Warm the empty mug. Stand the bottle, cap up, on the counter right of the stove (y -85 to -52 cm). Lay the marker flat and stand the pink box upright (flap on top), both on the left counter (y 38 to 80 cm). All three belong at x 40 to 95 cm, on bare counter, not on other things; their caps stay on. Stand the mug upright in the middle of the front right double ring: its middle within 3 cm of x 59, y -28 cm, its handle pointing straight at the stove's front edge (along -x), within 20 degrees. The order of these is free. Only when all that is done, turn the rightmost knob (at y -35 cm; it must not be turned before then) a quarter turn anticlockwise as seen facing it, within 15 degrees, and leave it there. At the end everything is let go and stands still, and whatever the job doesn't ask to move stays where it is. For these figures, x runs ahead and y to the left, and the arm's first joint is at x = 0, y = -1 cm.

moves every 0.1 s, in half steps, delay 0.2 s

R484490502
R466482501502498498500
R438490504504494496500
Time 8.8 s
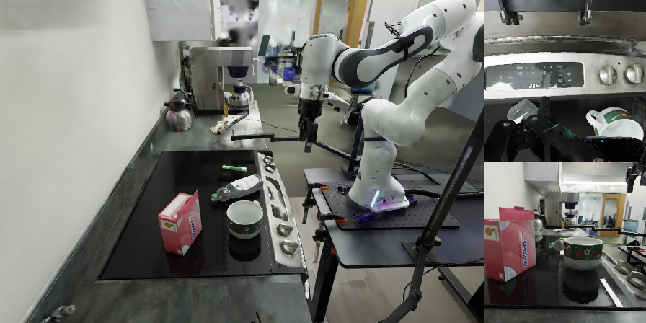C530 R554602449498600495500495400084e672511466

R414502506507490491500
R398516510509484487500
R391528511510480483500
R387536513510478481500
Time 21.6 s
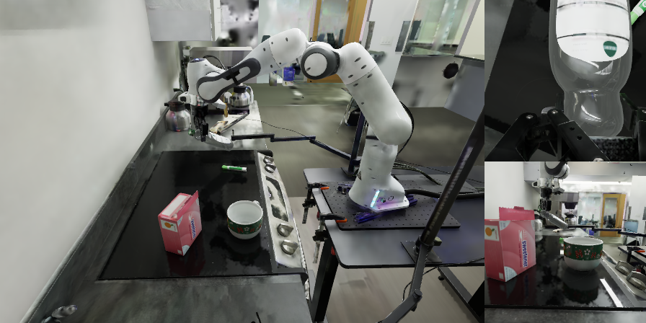C530 R450627528493599508545510411056e566533485

R458474564485502534490
R459470570485502536490
R457468575484504538490
R457470573485504536490
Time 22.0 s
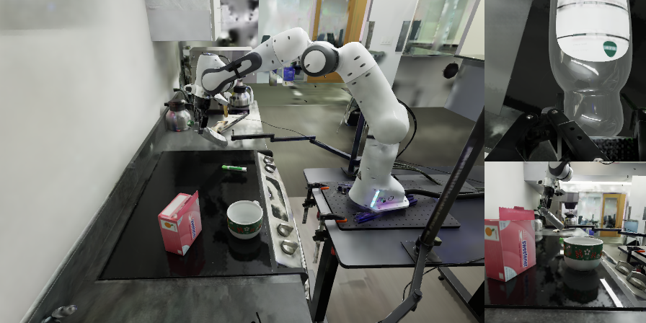C530 R446622539477597500542510410056e568533491

R457470579485504536490
R456470583483504536490
R456476581483504536490
R462478588484504538490
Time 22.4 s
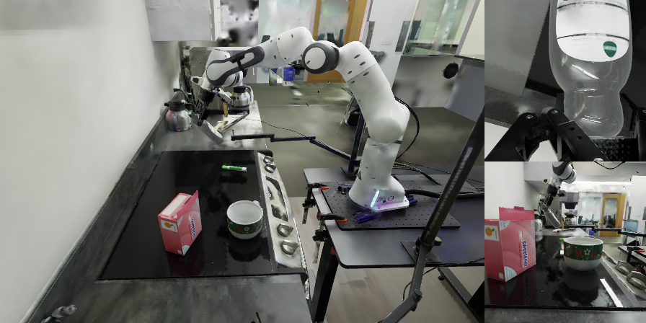C530 R444616550462592493538509408056e572533498

R467478594484504540490
R471480591486504538490
R479478594484504538490
R487478596484504538490
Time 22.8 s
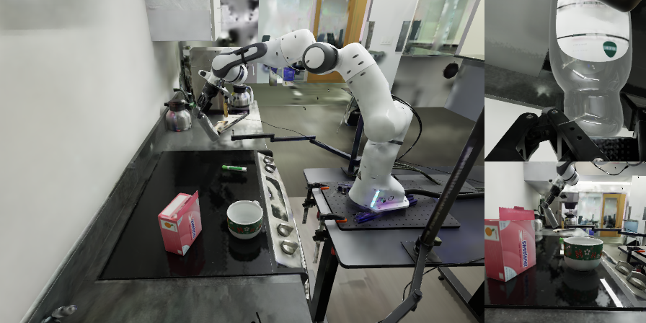C530 R442612560449585487536507407056e575536505

R491480591483506536490
R505482592483506536490
R515484589482504538490
R520486584481504536490
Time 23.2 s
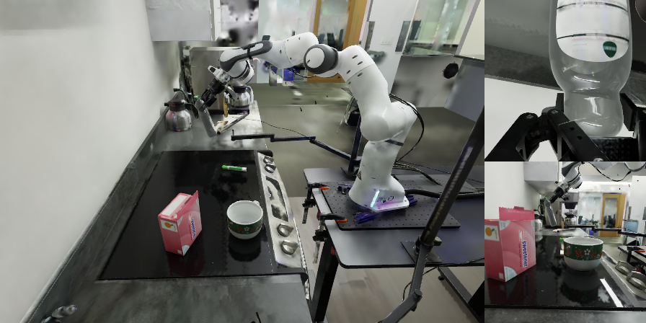C530 R444606574434573481533505406056e580540514

R534492581483502532490
R544496578487502527490
R550498576486502525490
R534502557490502519490
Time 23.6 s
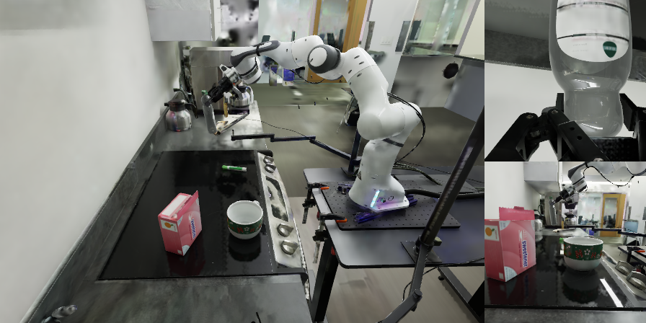C530 R450603585423560477530502405056e586542521

R539512550493500513490
R547520548495500509490
R557524551497500508490
R546522542497502506490
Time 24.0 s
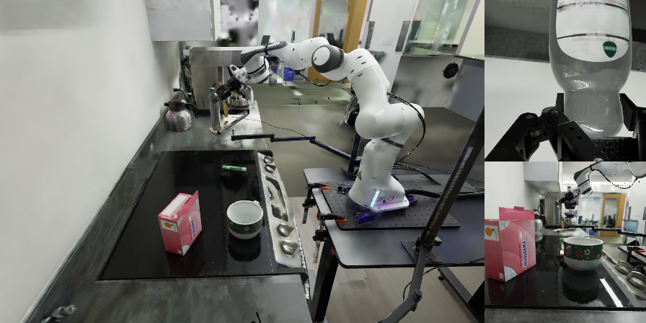C530 R458602593419553475530501405056e592544525

R550536537497502506490
R553550531
R559562528
R546554522
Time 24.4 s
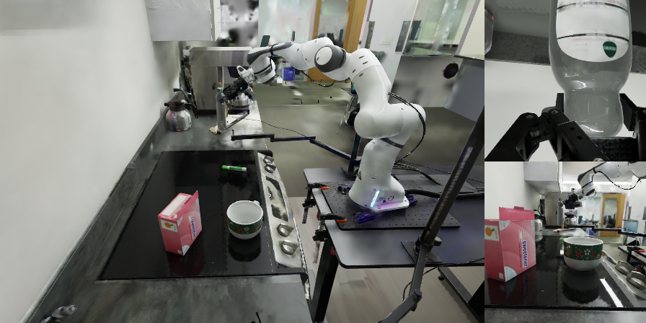C530 R467604600418551475530501405056e596544528

R532560515
R517560510
R507562505
R503558508
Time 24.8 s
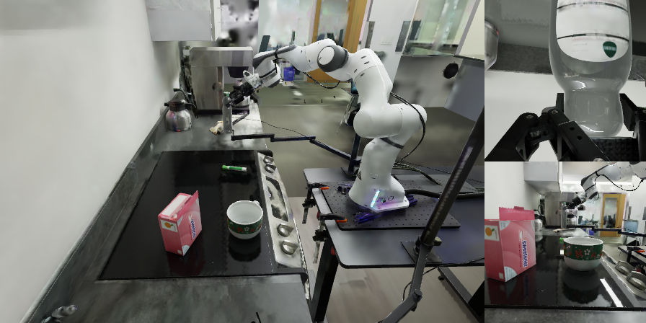C530 R475611603418551475530501405056e600545530

R503552512
R501542514
R499536514
R497534514
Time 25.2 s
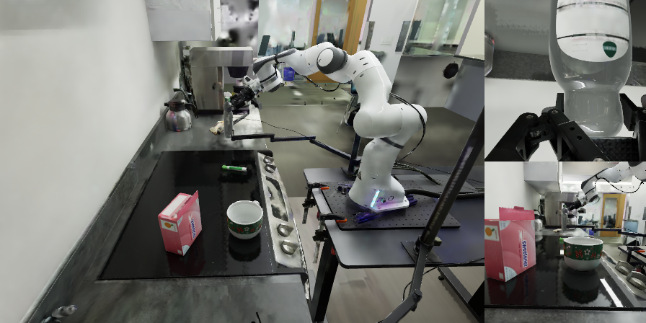C530 R476618602418551473532500405056e600547531

R497534514
R498536516
R496538517
R496534517
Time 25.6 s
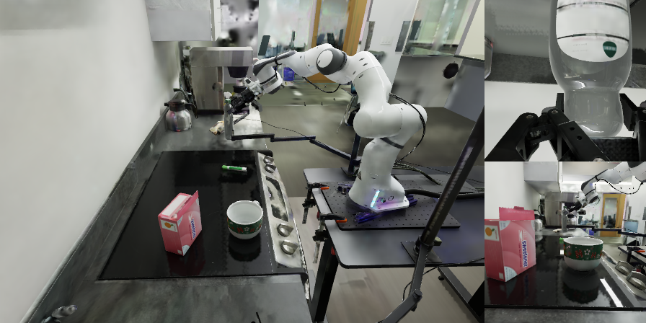C530 R476620602418551472532500405056e600548532

R496528519
R496522519
R496520519500506502490
R496518519500506502490
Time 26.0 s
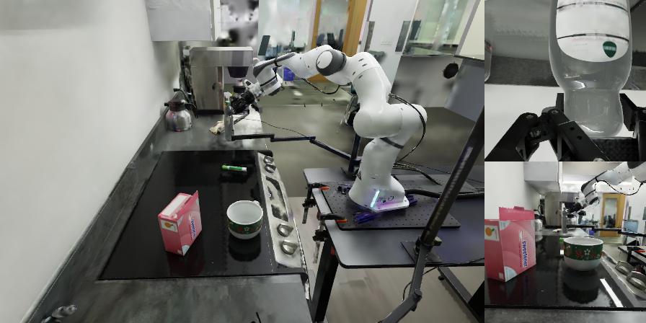C530 R476623602418551472532500405056e600549532

R496518519500506502490
R495516515
R495512513
R495504509
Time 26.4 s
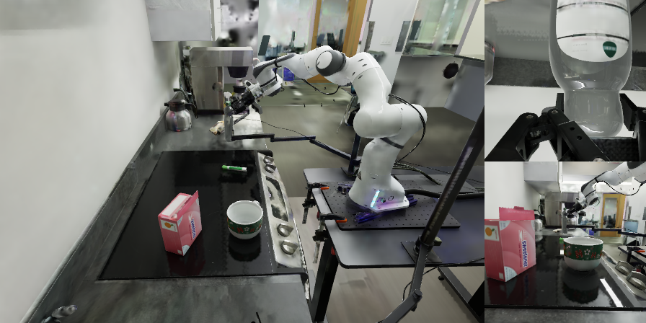C530 R476624603418550474531500405056e600550532

R495500507
R494498503
R496498500
R496500498
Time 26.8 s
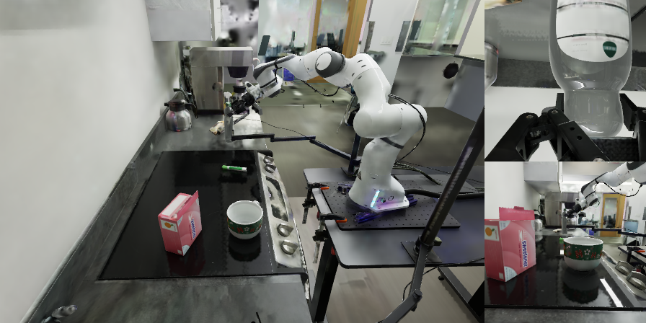C530 R476625604417550475529500404056e600551533

hold
hold
hold
hold
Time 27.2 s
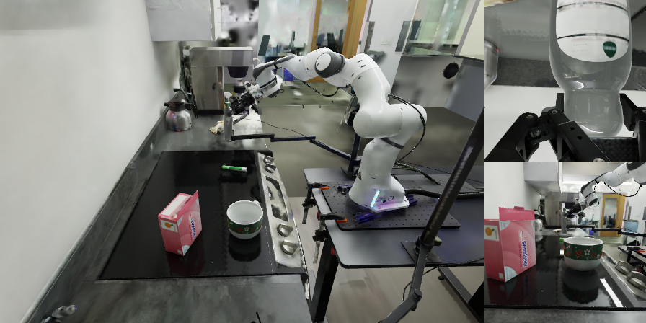C530 R476625604417549475529500404056e600551533

hold
R502502500500500498529
R502502500500500498529
R502502500500500498529
R502502500500500498522
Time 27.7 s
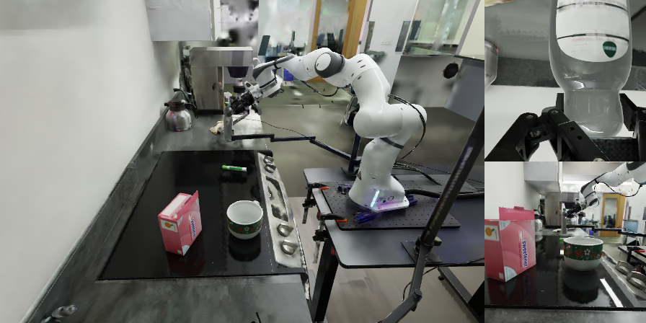C530 R475625604417549475530500404059e599551533

R502502500500500498514
R502502500500500498506
hold
hold
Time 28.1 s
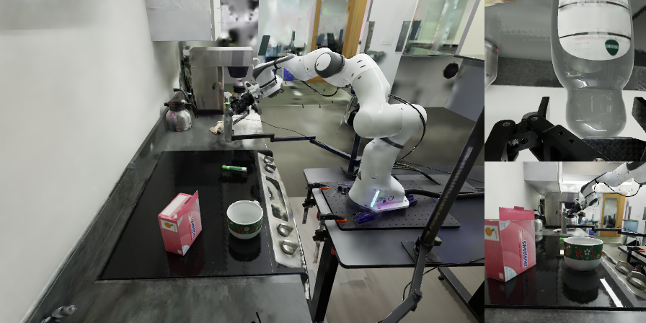C530 R475625604417549475530501404084e599551533

hold
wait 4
R512480501
R522462504
R545424508
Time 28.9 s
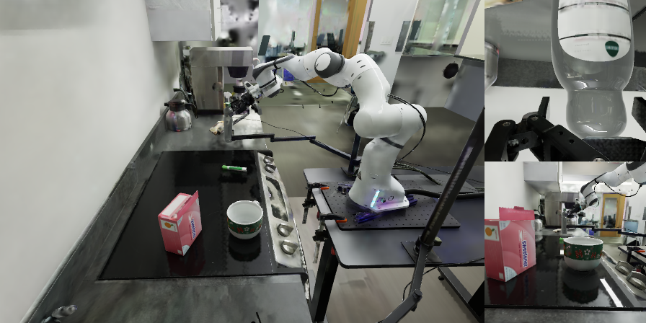C530 R476625604417550475529500404084e599551533

R565392508
R576380474499500490493
R580386438496504482493
R564420399495506474486
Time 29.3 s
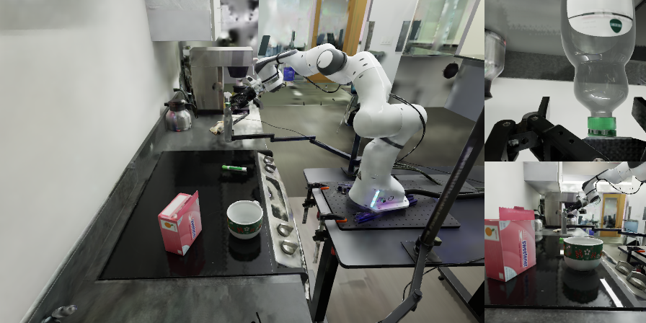C530 R479615608417550476528501404083e601546531

R550452377495506470492
R541478369497510468494
R538500400499510474500
R535506402499510474493
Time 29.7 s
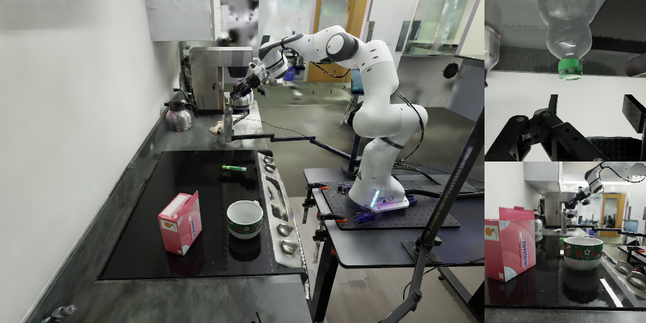C530 R484600599421556477526497404068e606531523

R533508402499512474492
R528506395499514472493
R526506413502510478500
R527502409504510476492
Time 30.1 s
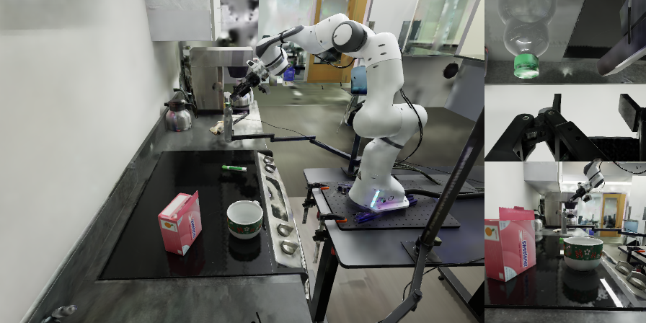C530 R485599586426564479521493403061e606520513

R529502407503512474492
R528502399503514472494
R528504415504512478500
R530504413504512478492
